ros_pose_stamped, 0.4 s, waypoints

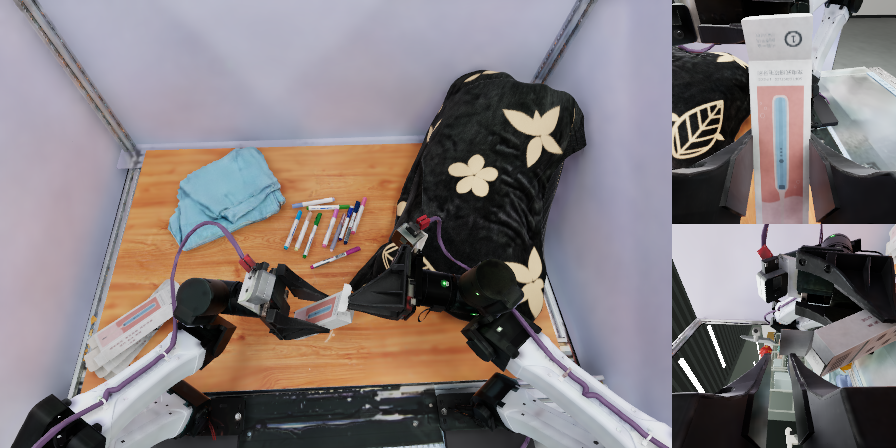R 141 -18 360, 16 98 10, 0 10 -99, 16. L 142 30 273, -16 -98 14, -99 17 3, 48. Camera -34 21 902, 49 -2 -87, -2 -100 1
right_pose: {position: {x: 0.1408, y: -0.0177, z: 0.3603}, orientation: {x: -0.667, y: 0.057, z: -0.053, w: 0.741}}
right_gripper: {position: 0.0157}
left_pose: {position: {x: 0.1423, y: 0.0296, z: 0.2729}, orientation: {x: 0.431, y: -0.492, z: 0.480, w: 0.585}}
left_gripper: {position: 0.0477}

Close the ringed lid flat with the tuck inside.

right_pose: {position: {x: 0.1407, y: -0.0287, z: 0.3565}, orientation: {x: -0.670, y: 0.061, z: -0.048, w: 0.739}}
right_gripper: {position: 0.0163}
left_pose: {position: {x: 0.1426, y: 0.0295, z: 0.2729}, orientation: {x: 0.429, y: -0.494, z: 0.482, w: 0.583}}
left_gripper: {position: 0.0370}
